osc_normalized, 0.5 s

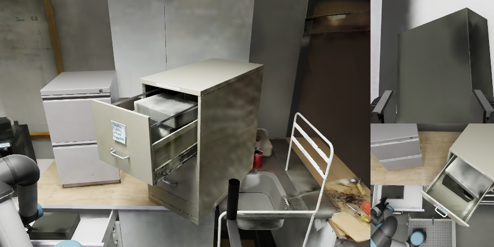R 350 334 38, 62 -43 -66, -72 2 -69, 56. Camera -794 -475 1121, 92 0 -40, 0 -100 0

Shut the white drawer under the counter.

[-0.617, 0.163, -0.179, -0.152, -0.258, -0.171, 1.00]
